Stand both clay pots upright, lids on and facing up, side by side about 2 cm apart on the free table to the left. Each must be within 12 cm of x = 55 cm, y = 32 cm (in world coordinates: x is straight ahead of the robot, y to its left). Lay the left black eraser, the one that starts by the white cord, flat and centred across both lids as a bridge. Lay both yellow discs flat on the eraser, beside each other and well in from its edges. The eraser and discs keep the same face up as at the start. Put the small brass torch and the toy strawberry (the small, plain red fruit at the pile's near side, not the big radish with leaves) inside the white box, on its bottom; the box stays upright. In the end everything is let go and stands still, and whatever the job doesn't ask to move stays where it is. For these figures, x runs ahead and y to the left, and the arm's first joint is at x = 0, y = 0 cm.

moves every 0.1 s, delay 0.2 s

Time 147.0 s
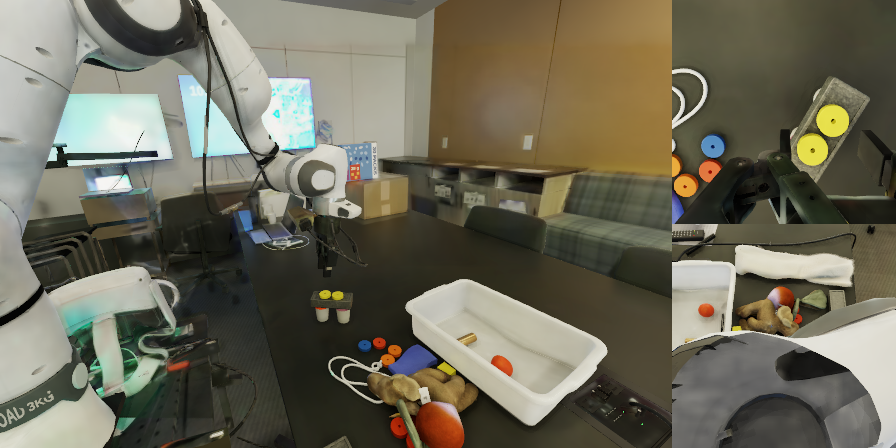C517 R486595429487599495469500595050e430459360

hold
R502502500
R501502501
R501501501
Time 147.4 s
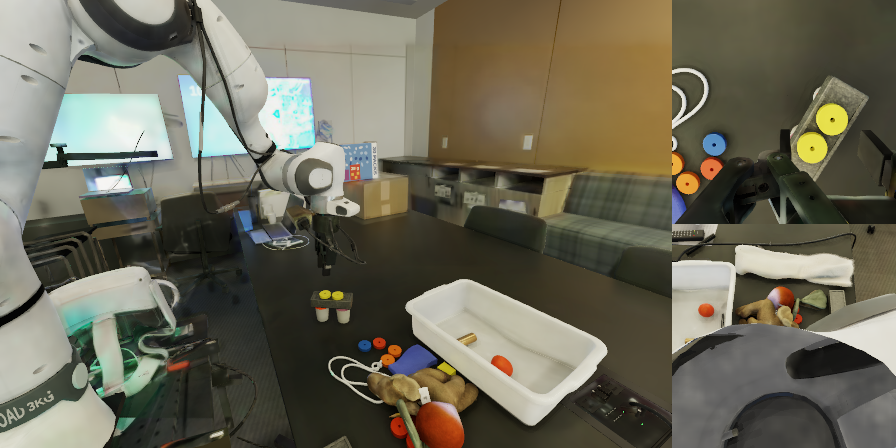C517 R486594428488599496469500595050e429458359

hold
hold
hold
hold
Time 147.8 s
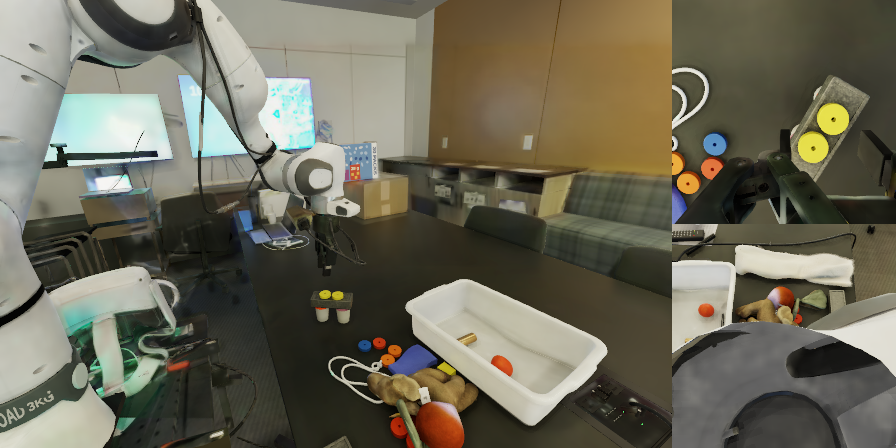C517 R486594428488599496469500595050e429458359

hold
hold
hold
hold
